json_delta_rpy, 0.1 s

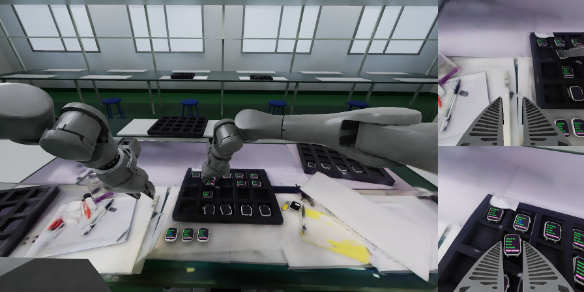R 351 60 31, 43 18 -88, 32 -95 -4, 37. L 178 265 117, 43 0 -90, -1 -100 0, 39. Base. Camera -240 24 553, 86 0 -51, 0 -100 1

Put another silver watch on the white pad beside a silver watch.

{"right": {"position": {"x": 2.2, "y": 0.7, "z": 1.3}, "rotation": {"roll": 0.1, "pitch": -0.3, "yaw": -0.1}, "grip": 0.32}, "left": {"grip": 0.32}}
